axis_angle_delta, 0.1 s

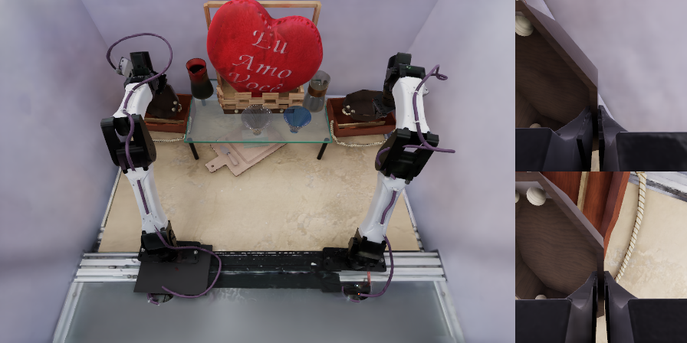R 503 -425 164, 30 -40 -87, -92 -36 -16, 6. L 631 428 166, 77 30 -56, 64 -40 66, 6. Camera -144 12 857, 48 1 -88, 4 -100 1

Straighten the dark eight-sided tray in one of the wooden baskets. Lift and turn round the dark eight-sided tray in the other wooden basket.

right position: 0.8 0.5 1.2; rotation: -0.25 0.11 0.96 16.1; gripper: 0.0
left position: 0.4 0.6 1.6; rotation: -0.91 -0.12 0.40 15.5; gripper: 0.0
